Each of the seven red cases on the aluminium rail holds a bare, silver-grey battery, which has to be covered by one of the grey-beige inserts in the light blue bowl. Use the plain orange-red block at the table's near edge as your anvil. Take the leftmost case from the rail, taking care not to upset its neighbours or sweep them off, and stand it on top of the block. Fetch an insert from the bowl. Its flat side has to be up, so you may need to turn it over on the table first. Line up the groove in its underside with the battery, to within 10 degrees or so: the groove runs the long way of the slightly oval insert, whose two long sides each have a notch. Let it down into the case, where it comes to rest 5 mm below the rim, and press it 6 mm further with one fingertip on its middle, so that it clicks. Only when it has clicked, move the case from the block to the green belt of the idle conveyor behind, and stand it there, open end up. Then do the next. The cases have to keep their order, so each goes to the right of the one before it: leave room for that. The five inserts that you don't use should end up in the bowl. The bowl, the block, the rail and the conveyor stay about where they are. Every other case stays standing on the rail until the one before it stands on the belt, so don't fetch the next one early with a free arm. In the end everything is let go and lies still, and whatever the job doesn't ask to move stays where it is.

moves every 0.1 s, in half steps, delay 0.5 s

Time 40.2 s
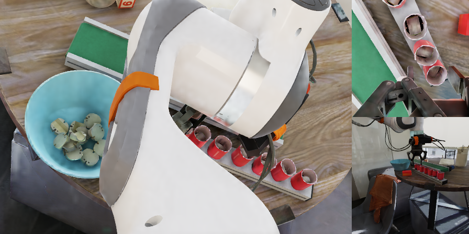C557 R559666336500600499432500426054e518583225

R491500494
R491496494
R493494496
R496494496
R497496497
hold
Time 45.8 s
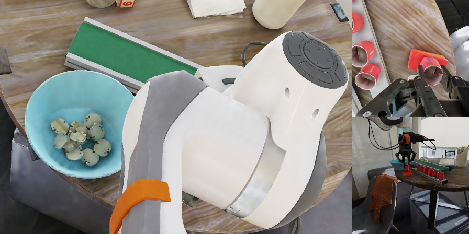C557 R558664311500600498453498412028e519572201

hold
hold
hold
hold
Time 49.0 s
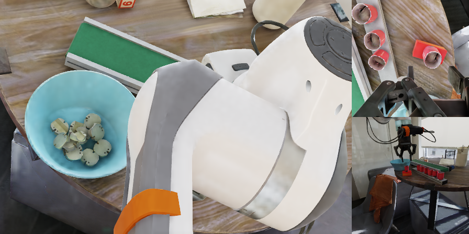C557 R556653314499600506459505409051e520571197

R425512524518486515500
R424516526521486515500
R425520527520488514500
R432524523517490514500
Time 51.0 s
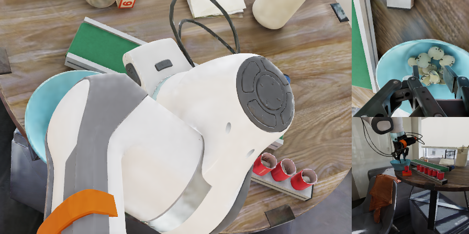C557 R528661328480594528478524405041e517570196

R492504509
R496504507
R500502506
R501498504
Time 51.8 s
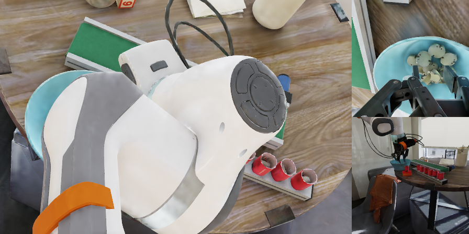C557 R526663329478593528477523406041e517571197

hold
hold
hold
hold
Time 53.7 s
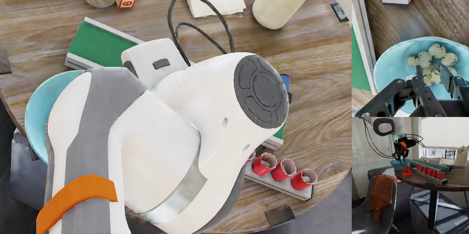C557 R526664329477594526473519406033e517571199

R500516511489514503500
R500516511492512503500
R499518510493510501500
R499518507497508500500
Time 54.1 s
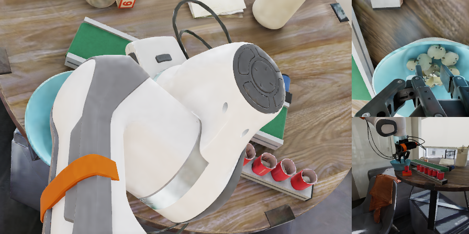C557 R526667330476595521465512407033e516572203

R500512506497508500500
R500506506500506500500
R500500506
R500500506
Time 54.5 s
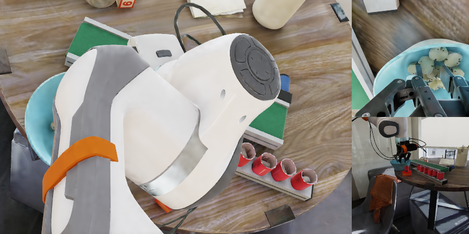C557 R526669331475595518461507408033e516573206

R500500506
R501500504
R501500504
R501500504
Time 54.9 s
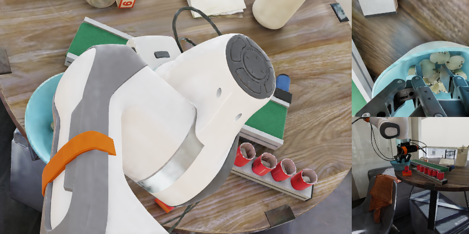C557 R525671331475595517460506409033e515574208

hold
hold
hold
hold
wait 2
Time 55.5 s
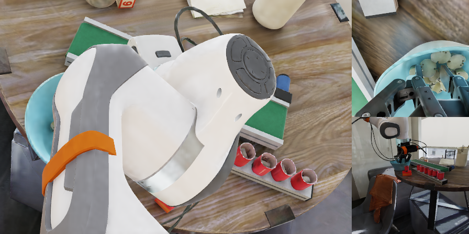C557 R526670332475595518458506409033e515574208

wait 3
R499506499
R497510500
R497510500
R497508500
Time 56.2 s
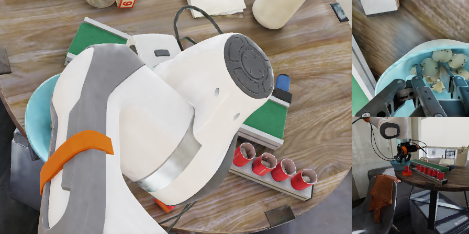C557 R525671332475595518458507410033e515574208

hold
hold
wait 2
R500502500
R499506501
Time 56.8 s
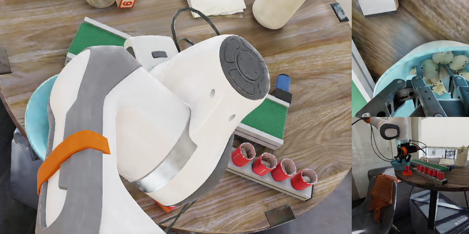C557 R525672332476595518458507410033e515574208

R499504501
R499504501
hold
hold
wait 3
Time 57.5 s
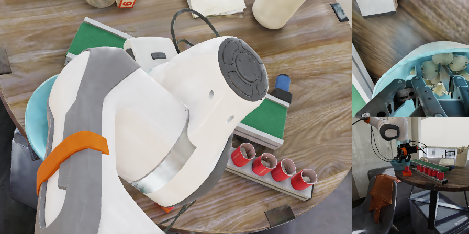C557 R525672332476595518458506410033e515574209

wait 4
R500500500500500500467
R500500500500500500467
R500500500500500500470
R500500500500500500478
R500500500500500500478
R500500500500500500478
hold
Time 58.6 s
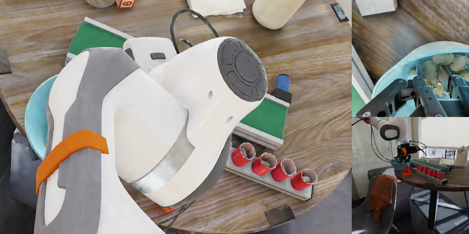C557 R525673332475595518457506410022e515574209

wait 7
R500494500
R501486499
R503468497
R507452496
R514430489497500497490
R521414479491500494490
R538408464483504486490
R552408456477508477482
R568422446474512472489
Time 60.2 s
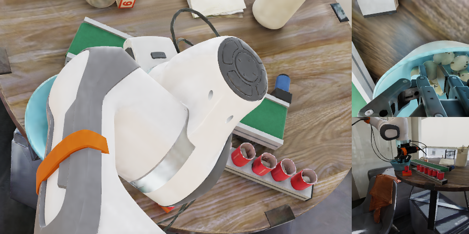C557 R525671333476595519457507410022e515574208

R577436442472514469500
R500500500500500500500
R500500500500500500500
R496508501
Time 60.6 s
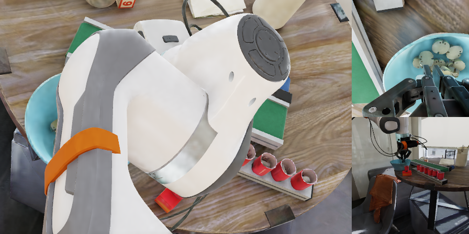C557 R528660331479596516458506409003e516573206

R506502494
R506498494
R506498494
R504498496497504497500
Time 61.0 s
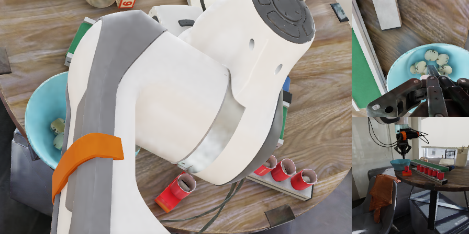C557 R532655328484598512457504410000e516573204

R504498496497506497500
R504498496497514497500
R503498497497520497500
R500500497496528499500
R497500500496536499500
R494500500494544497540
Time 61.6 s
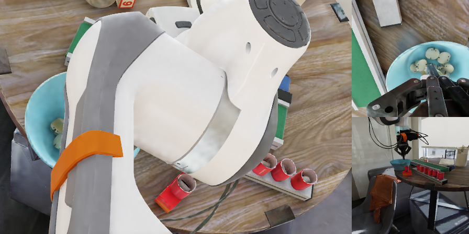C557 R532656328484598512456504410000e516573204

R494502500494550497540
R492504500496554499538
R492504500496556499529
R492506500496556499521
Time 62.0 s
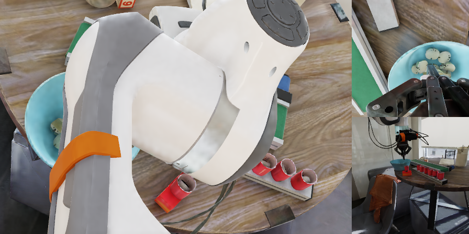C557 R532656328486598511446502416000e516573204

R492504497496556499512
R490504499497556500500
R490504499499556499500
R489506497499558499500
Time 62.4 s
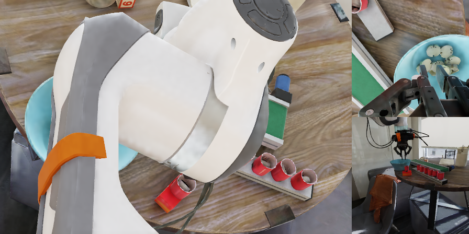C557 R531656329489599512426500432030e516573204

R489506497499558499500
R487506496500556500500
R490506496500556500500
R490506496500556500500
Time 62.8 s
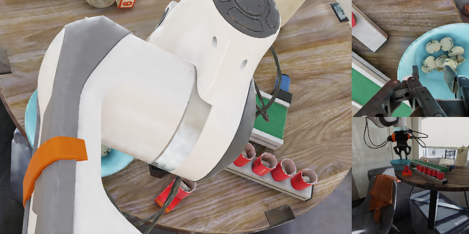C557 R530657330492599512411498455042e515573204

R490504496500556500500
R490504496501556501500
R490506496501556501500
R490506496501550501500
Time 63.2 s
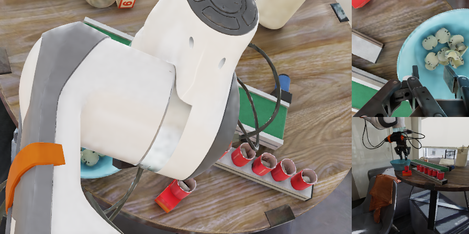C557 R529658331495599513402497482042e515573204

R491506494503546500500
R491506494501540499500
R493506493501536499500
R493506493500528500500
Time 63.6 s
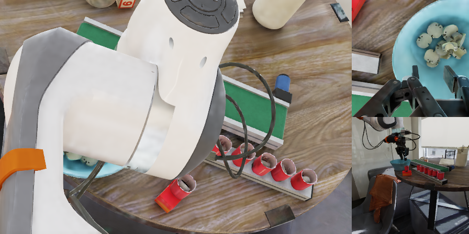C557 R527659332498599514401496510042e514573204

R494506494501524499500
R496510496501518499500
R494514497501516499500
R497518497501510499500
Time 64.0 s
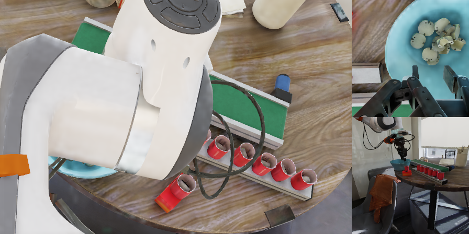C557 R526660333500599515405496531042e514573204

R499520499501508499500
R500518497
R501518499
R501518499
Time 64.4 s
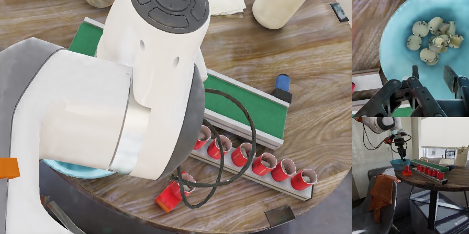C557 R525660333501599515408495540042e513573204

R500514500
R500512500
R500508500
R500508500
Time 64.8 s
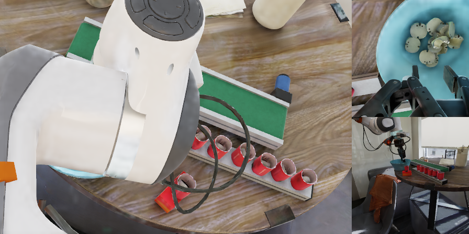C557 R525662333501599516409494542042e513573204

R500508500
R501506499
R501504499
hold
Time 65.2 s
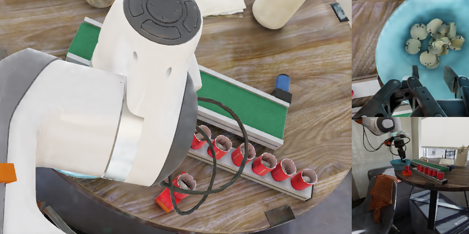C557 R525663333501599516409494542042e513573205

hold
hold
hold
R500506500500498500492
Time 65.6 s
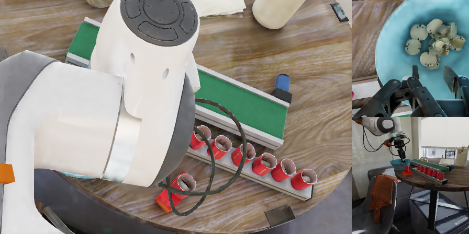C557 R525664333502599516410495543042e513573205

R499512501500498500492
R499520501500498500494
R499522501
R499522501
R500520503
